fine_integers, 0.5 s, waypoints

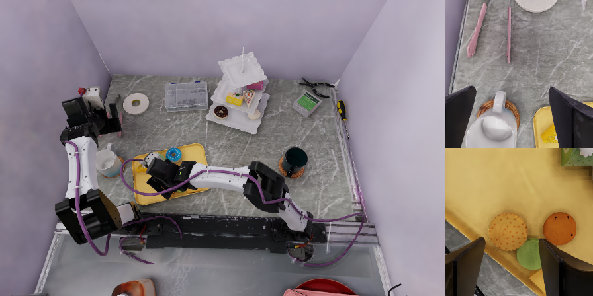R 147 193 50, 26 49 -83, 86 -51 -3, 63. L 326 423 193, 76 13 -64, 17 -99 0, 82. Camera -161 -13 972, 46 1 -89, 4 -100 1
14702,19301,4961,-23873,-13482,-7054,6314,32619,42295,19294,-27669,-2383,-13000,8221

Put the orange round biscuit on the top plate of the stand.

14336,19974,4735,-24166,-13167,-7494,6322,32625,42275,19305,-27680,-2369,-13011,8216
